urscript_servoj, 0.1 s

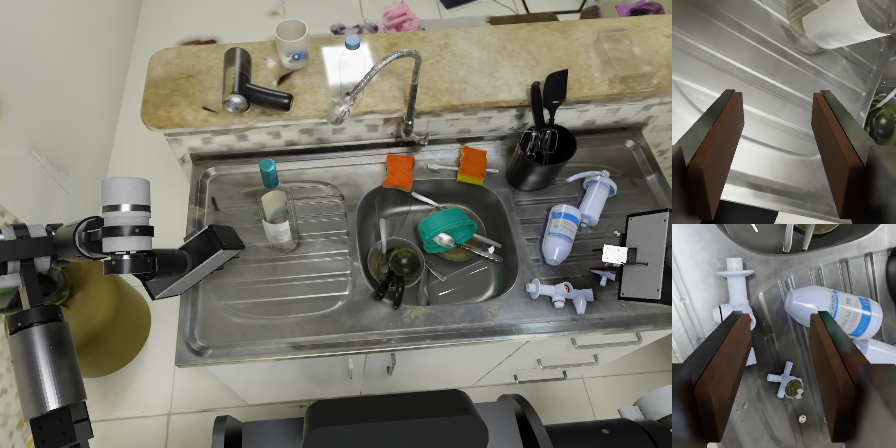R joints 70 38 -38 -122 117 72 -17, 325 -440 331, 41 12 -91, 89 -26 37, 24. L joints -14 73 130 111 -96 -126 59, 382 237 330, 42 -19 -88, 38 -85 37, 29. Camera 5 46 1108, 49 -2 -87, -7 -100 -2
servoj([1.2289, 0.6700, -0.6549, -2.1299, 2.0461, 1.2584, -0.2993]) # right
rq_move(173) # right
servoj([-0.2524, 1.2704, 2.2710, 1.9313, -1.6801, -2.1981, 1.0267]) # left
rq_move(157) # left

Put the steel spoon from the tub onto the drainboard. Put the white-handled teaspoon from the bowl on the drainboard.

servoj([1.0617, 0.7502, -0.6874, -2.0903, 1.9788, 1.1098, -0.2206]) # right
rq_move(176) # right
servoj([-0.2518, 1.3901, 2.3463, 1.9153, -1.5750, -2.1346, 1.0387]) # left
rq_move(163) # left
